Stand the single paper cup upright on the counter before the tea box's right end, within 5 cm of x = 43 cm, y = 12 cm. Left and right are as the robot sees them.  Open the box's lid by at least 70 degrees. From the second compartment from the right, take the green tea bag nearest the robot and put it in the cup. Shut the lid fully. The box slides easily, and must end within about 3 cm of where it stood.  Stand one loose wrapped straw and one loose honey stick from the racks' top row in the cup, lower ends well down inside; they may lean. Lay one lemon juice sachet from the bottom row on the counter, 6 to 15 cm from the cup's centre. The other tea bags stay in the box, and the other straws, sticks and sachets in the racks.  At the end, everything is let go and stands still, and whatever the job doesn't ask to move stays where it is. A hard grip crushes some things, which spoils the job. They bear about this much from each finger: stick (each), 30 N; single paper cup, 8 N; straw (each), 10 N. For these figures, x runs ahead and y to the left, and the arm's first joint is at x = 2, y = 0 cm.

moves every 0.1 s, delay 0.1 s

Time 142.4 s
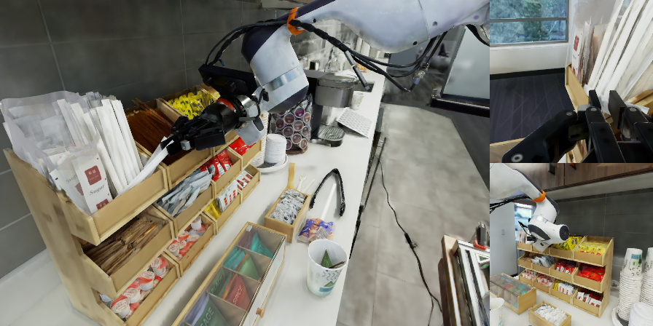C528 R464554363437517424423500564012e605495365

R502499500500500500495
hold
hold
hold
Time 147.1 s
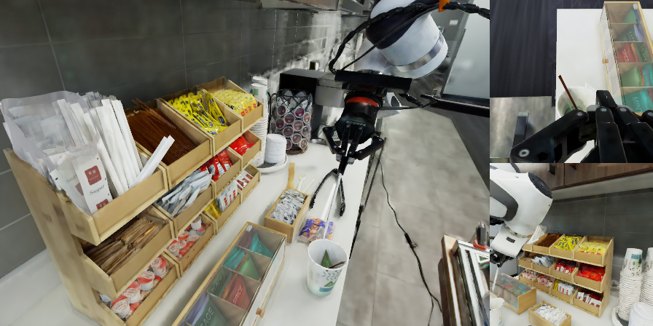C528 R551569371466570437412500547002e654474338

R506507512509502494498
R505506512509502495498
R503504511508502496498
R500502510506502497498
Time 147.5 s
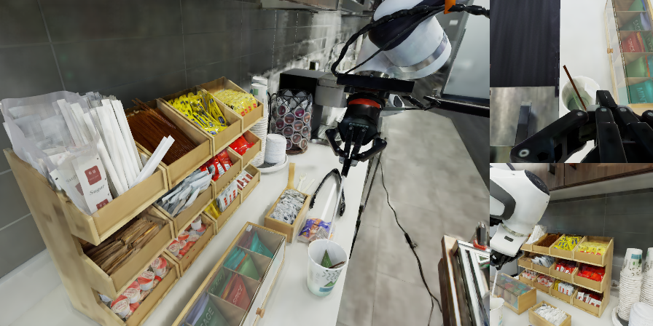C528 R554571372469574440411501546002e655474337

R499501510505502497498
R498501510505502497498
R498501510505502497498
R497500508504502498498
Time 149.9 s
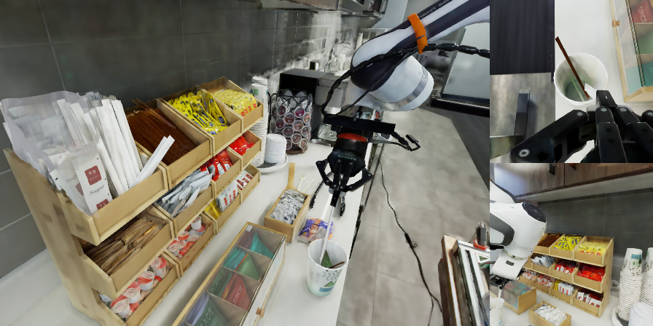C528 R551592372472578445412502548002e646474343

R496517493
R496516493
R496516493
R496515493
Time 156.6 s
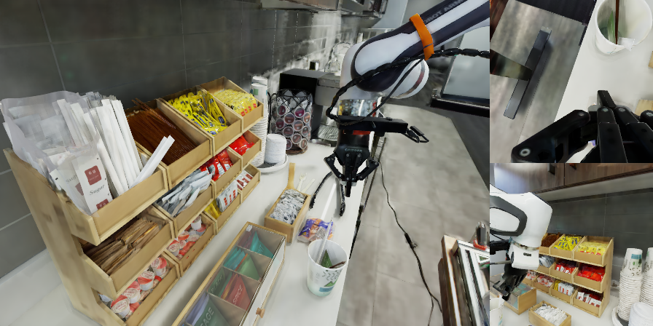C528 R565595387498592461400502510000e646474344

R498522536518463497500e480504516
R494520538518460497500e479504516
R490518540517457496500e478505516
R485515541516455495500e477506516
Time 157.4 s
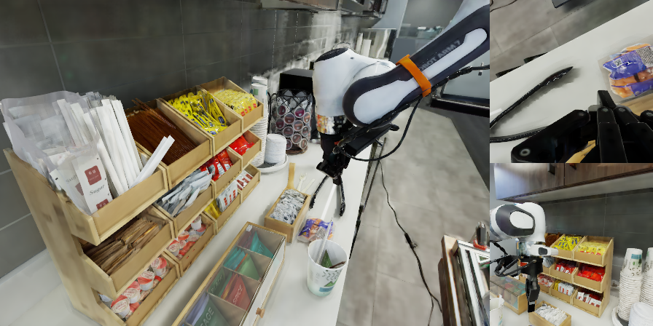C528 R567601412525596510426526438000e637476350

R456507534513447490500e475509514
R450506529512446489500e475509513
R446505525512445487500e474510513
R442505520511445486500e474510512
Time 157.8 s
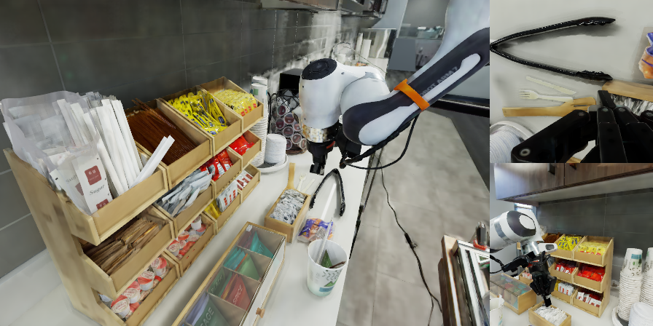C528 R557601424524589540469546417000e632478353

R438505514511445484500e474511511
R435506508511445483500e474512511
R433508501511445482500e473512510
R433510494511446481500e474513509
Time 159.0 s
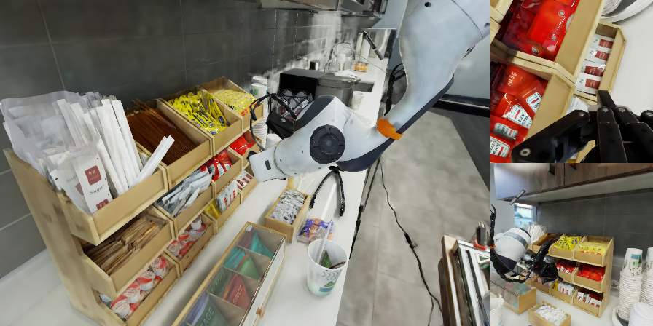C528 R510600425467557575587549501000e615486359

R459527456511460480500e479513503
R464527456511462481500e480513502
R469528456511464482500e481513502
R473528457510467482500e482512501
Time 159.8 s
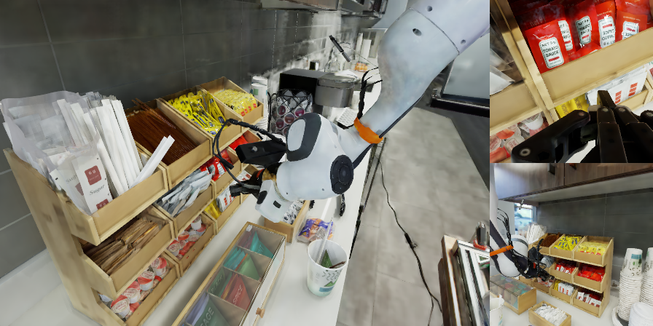C528 R492606408439552560575513565000e608491360

R491524469504482488500e488509500
R494523472502485490500e490507499
R496520476500488491500e491506499
R498519479499491493500e492505499
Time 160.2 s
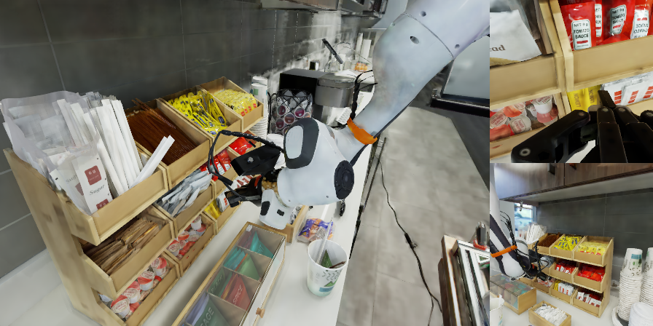C528 R490608404435551555566503575000e606492360

R499517481498493493500
R500517482498494494500
R501517482498495494500
R501517482497495494500
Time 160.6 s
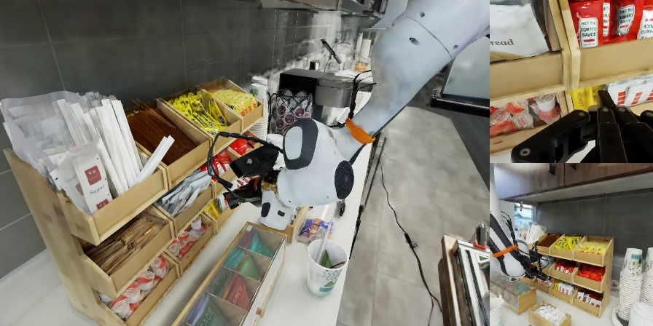C528 R489609403434552554564502577000e606492360

R501515485498496495500
R501510491498498497500
R501505497
hold
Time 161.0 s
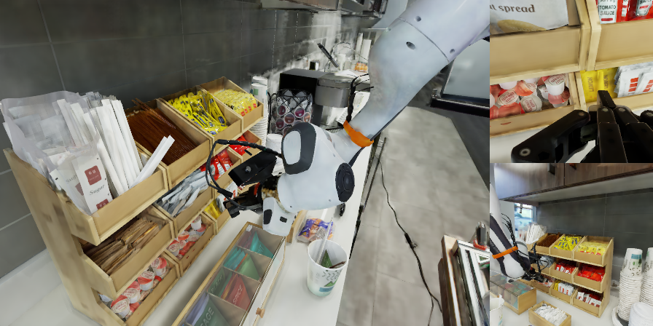C528 R489613399434556550561500579000e605493360

hold
hold
hold
hold
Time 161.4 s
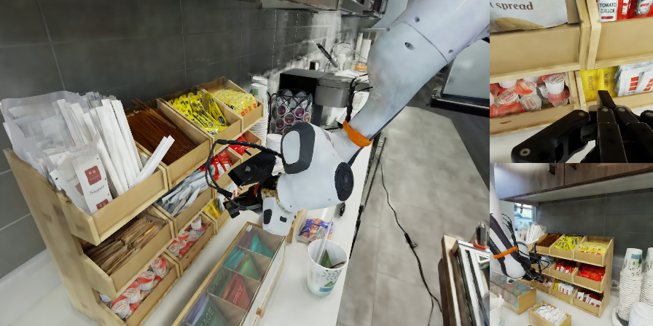C528 R489613399434556550561501579000e604493360

hold
R492508506498502497500
R484516512496502495500
R481519514496502494500
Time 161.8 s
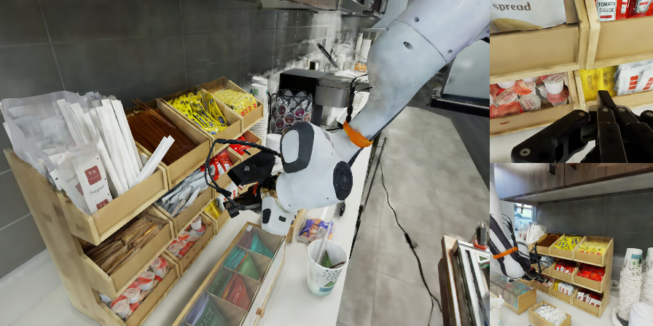C528 R489613400436558550562501578000e604494360

R479522515496502495500
R480523513497501496500
R482521511498500498500
R486517508
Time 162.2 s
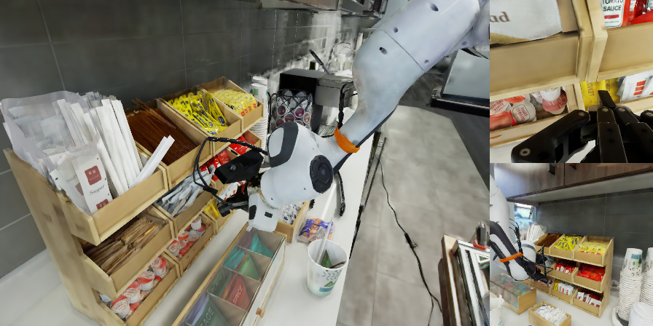C528 R484618404440563550564500577000e599499363

R488514507
R490511506
R491510506
R492510506
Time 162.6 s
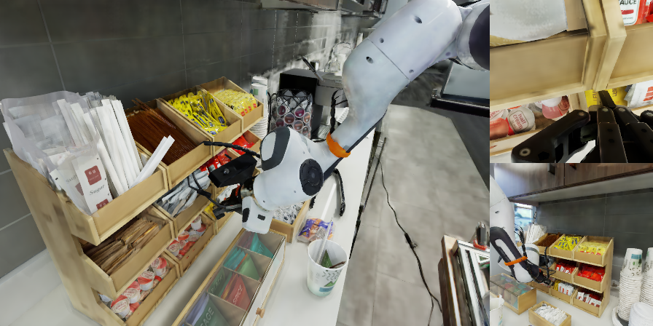C528 R481622406440563549564500577000e596503365

R493510507
R493510507
R495508506
R497506504
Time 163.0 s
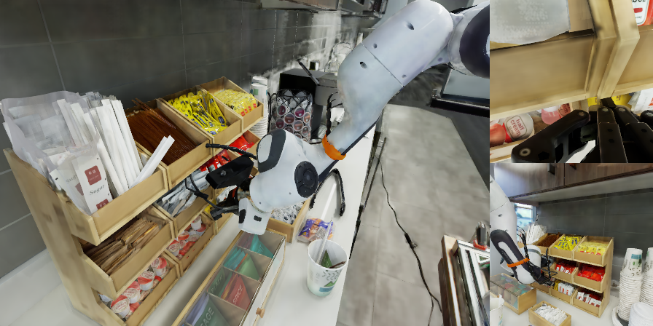C528 R479624407440563549564500577000e594505365

R498504503
R499503502
R499502502
R500502502
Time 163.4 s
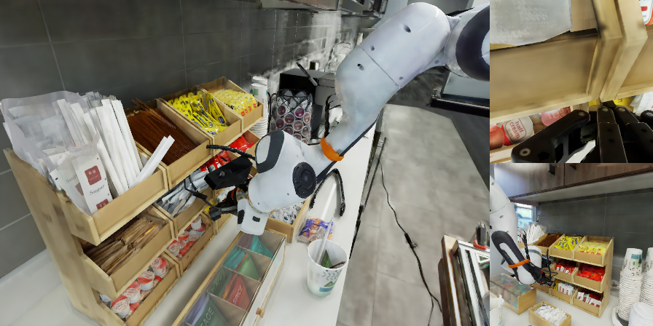C528 R478624407440563549564501577000e594506366

R500503502
R500502502
R500501502
hold
hold
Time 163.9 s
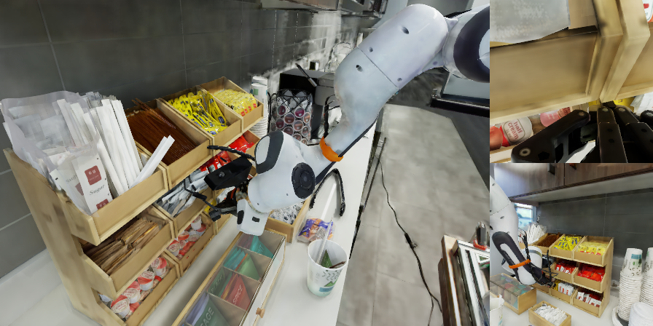C528 R478625408440563549564501577000e593506366

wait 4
R499501500
R497503502
R498503504
R498504505
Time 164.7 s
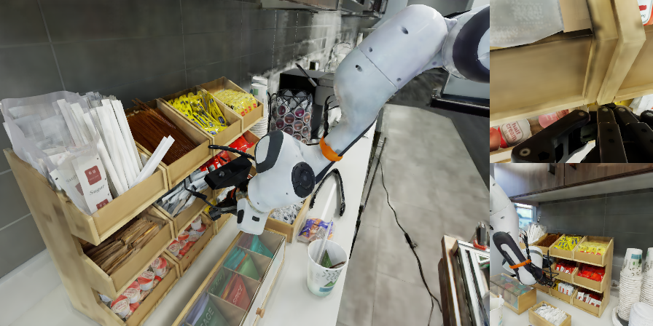C528 R478625408440563549564501577000e593507366

R500503505
R501502505
R502501505
R503501506
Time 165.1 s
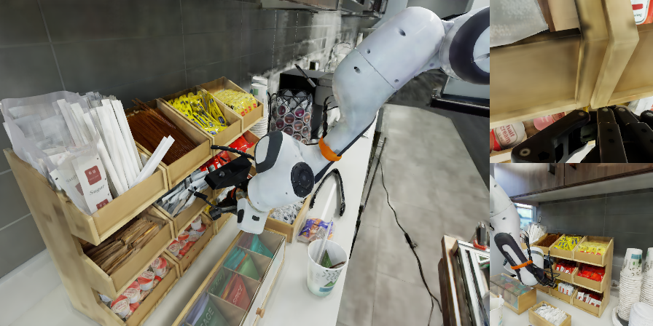C528 R478626410440563549563500577000e593507367

R503500506
R503500506
R503500505
R503500504
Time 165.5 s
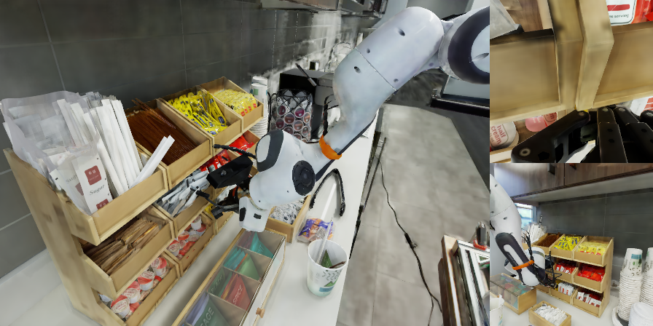C528 R479626412440564549563499578000e594507368

R503500504
R503499504
R503499503
R502499501
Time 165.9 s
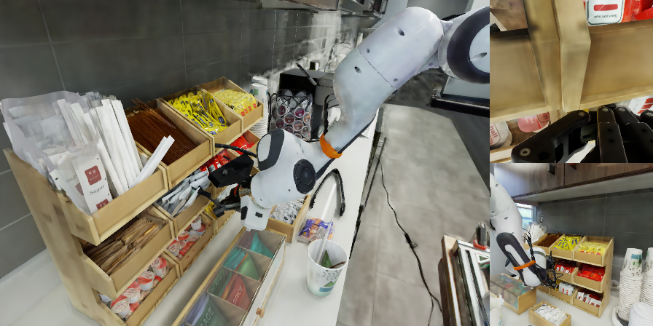C528 R480626413440564549563499578000e594507368

hold
hold
hold
hold
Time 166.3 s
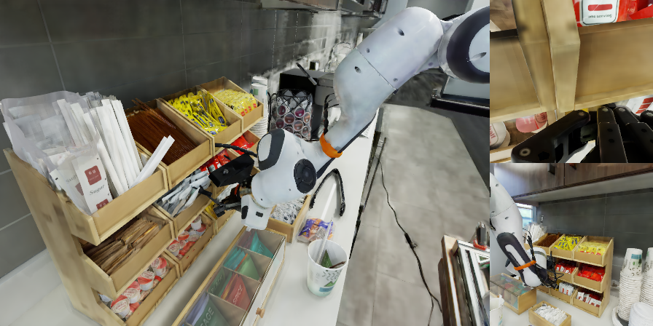C528 R480626413440564549563500578000e594507369

hold
hold
hold
R508492495
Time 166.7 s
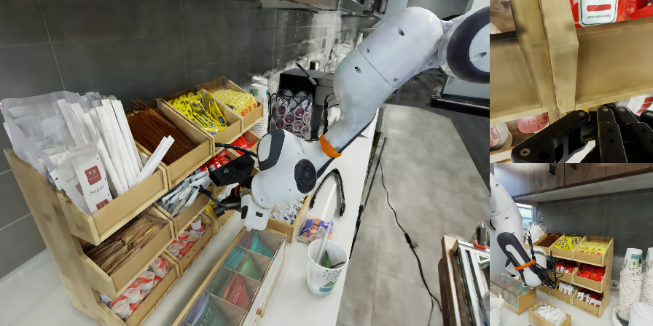C528 R480626413440563549563501577000e594507369

R514485489
R514485490
R513486492
R511490496
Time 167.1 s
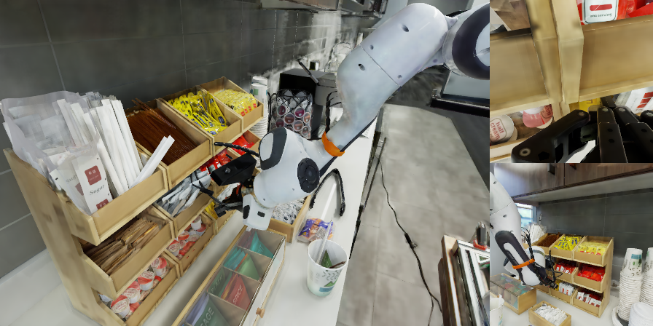C528 R481625411440564548563502578000e595506368

R509493498
R507496499
R506496499
R505496500
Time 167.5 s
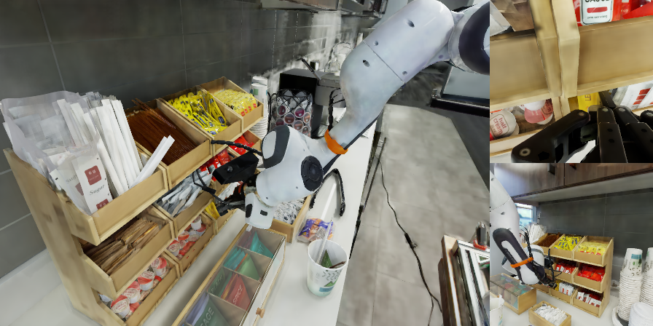C528 R483623411440564548563501578000e596504367

R504496501
R502497501
R501498502
hold
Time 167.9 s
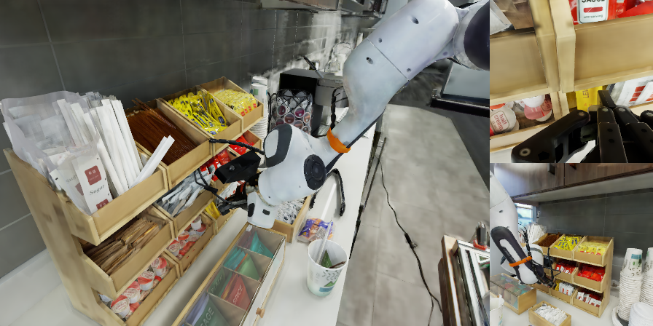C528 R484622410440564548563501578000e597503367

hold
hold
hold
hold
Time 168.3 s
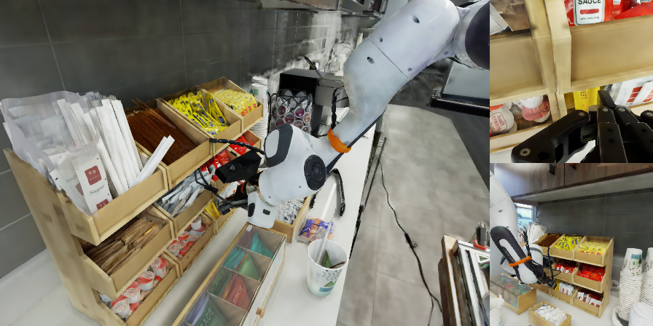C528 R484622411440563549563501577000e597502367

hold
R498501499
R498501499
R498501499
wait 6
R497503499501496498536
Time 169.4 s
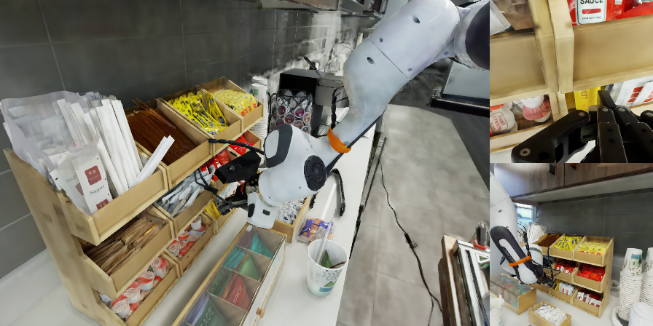C528 R484622410440563549563501577000e597502366

R496504498502491497536
R494506497503486496533
R493508495503483495524
R493510498500487495515
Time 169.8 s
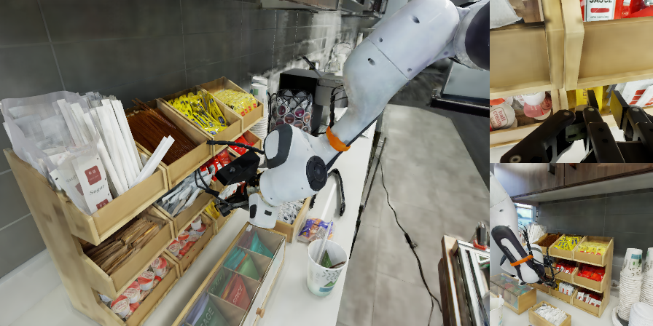C528 R483622410438562547558497581026e597503367

R493511501499492497506
R492511503498495498500
R492512503498495498500
R492511503498496498500
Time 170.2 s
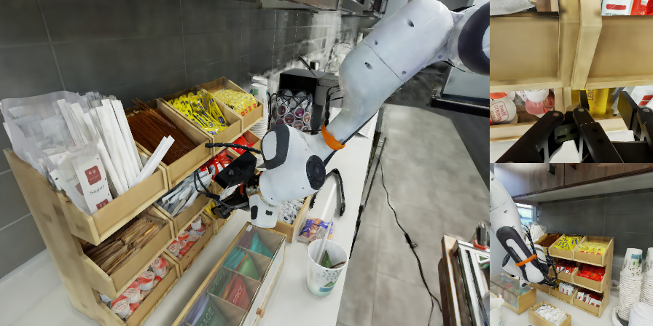C528 R482624410436563544553495584037e596504368

R494509502498496498500
R496507501498496498500
R497506500498496498500
R498505500498496498500
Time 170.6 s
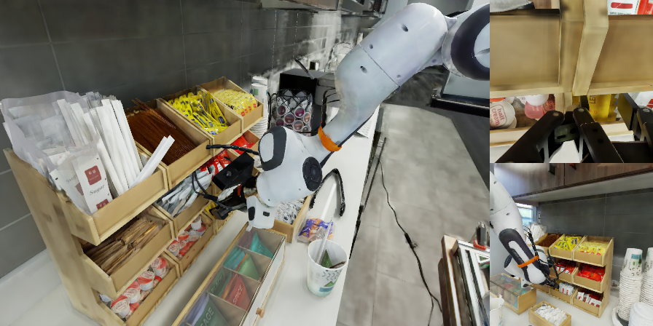C528 R480625411436563544553495585037e595506368

R498505499498496498500
R499506499498496498500
R499505499499497498500
R499505499499498498500
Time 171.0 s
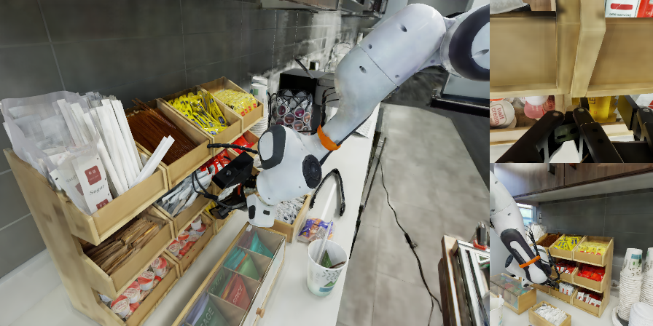C528 R480625411436564542552495586037e595507369

R498503498
R498501497
R498500497
R499500497
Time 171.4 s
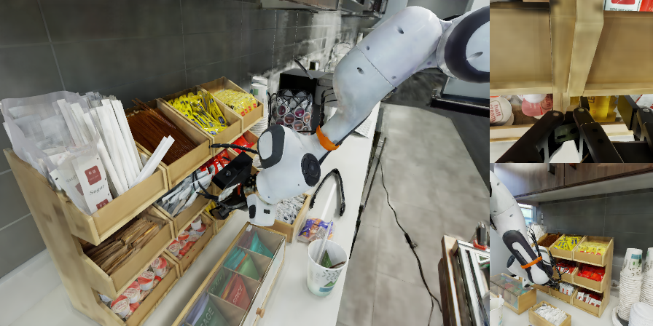C528 R480626411436565541550495586036e595507370

R499500497
R498501497
R497502497
R497502497
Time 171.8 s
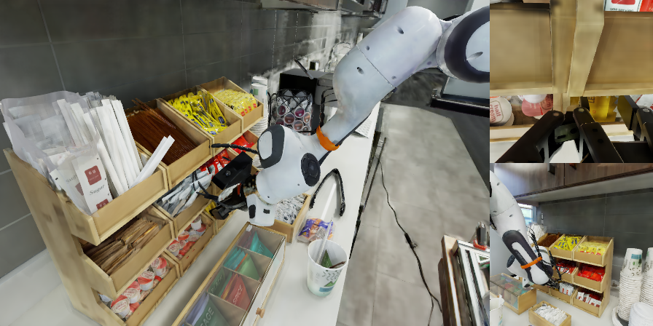C528 R480626411436565541550495586036e595507370

R497502497
R497502497
R497502497
R497502497
R497502497
R497502497
R497502497
R497502497500500501464
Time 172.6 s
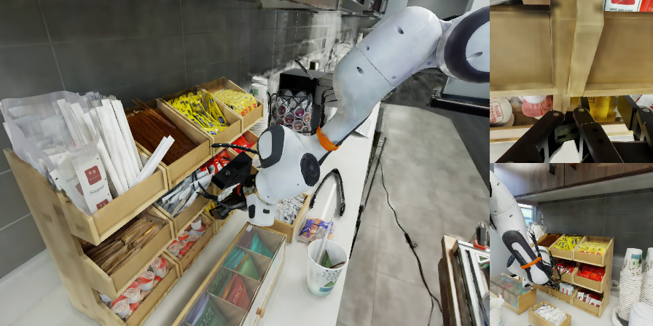C528 R480626411436565541550495586036e595508370

R497502497500500501464
R497502497500500501467
R500500502501500500477
R502498506501501500486
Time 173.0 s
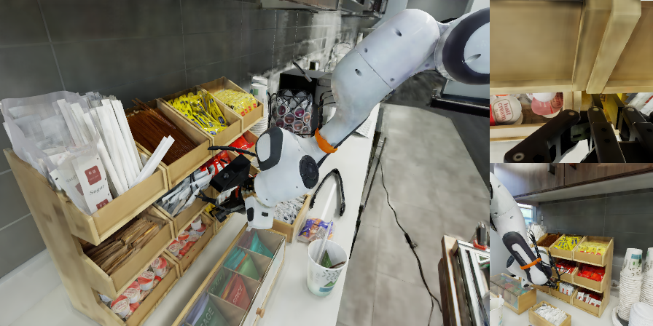C528 R479627409436565540549496587009e594508370

R503496507
R503496507
R503496505
R503497502
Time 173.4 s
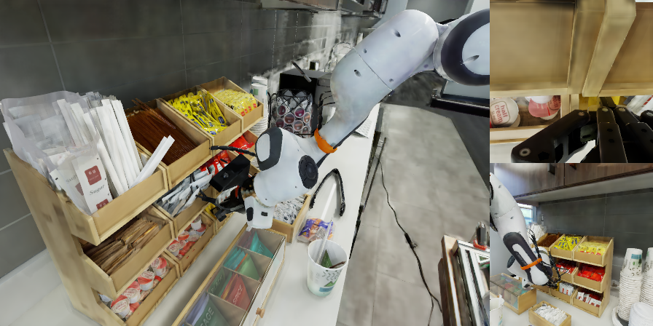C528 R479627410436565540550495587000e594509370

R502497500
R501497499
R501497499
R501497499
R501499499
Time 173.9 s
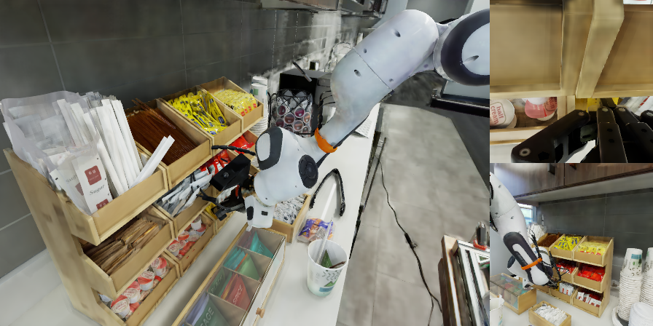C528 R479627411436565541550495586000e594509370

R501502499
R502503499
R502503499
R502503499
R502503499
R502503500
R502503500
R502503500
R501502500
